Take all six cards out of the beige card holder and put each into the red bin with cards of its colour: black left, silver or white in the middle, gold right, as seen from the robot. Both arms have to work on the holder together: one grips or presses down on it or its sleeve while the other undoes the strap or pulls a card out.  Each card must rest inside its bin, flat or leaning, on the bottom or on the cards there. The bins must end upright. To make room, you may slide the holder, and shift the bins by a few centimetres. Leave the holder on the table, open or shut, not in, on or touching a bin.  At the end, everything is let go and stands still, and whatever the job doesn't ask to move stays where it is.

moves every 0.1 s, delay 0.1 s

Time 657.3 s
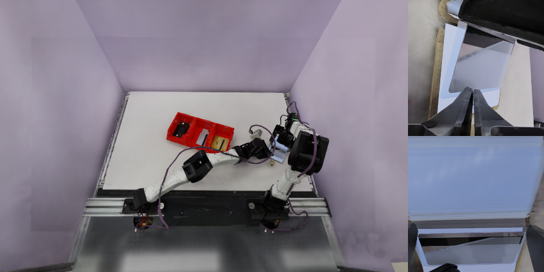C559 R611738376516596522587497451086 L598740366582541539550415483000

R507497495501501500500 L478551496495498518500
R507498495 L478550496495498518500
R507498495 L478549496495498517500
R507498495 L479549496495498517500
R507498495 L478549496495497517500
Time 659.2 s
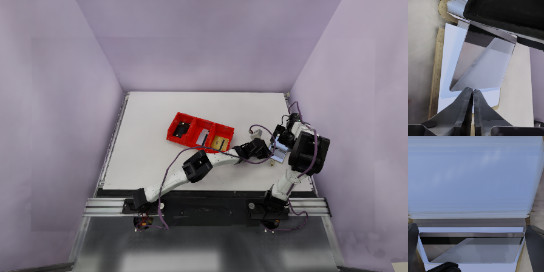C559 R611738376514596524587500451084 L598740366582541539550415483000

R508499494500501498494 L478550496495498518500
R508499494500501497504 L478550496495497517500
R508499494 L479549496495497517500
R509499494 L478549496495497517500
R509499494 L478550496495498517500
R509499494 L478550496495497517500
R508499494 L478550496495497518500
R509499494 L478551496495497518500
R509499494 L478550496495498518500
R509499494 L478549496495497517500
R500500500500500500500 L479549496495497517500
L478549496495498517500
L478550496495497517500
L478550496495497517500
R502500499 L478550496495497517500
R503500499 L478550496495498518500
R503500499 L478551496495498518500
R503500499 L478550496495497518500
R502500499 L478549496495497517500
R502500499 L478549496495497517500
R503500499 L478549496495497517500
R503500499 L478550496495498517500
R503499500 L478550496495497518500
R503497501 L478550496495497518500
R504497504 L478550496495497518500
R505497507 L478549496495498517500
R506496510 L478549496495497517500
R507496512 L479549496495497517500
R510495518 L478550496495497517500
R512494523504499498500 L478550496495498517500
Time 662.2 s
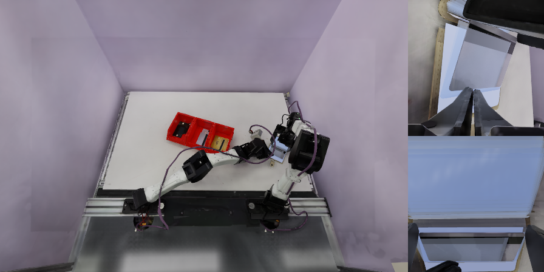C559 R611738376512597521587500451084 L598740366582541539550415483000

R514493525504498498500 L478550496495497517500
R514492524503498498500 L478550496495498518500
R515492526503498498500 L479547496495498517500
R514493523502497499500 L479546496495498517500
R511493516502498499500 L479546496495498517500
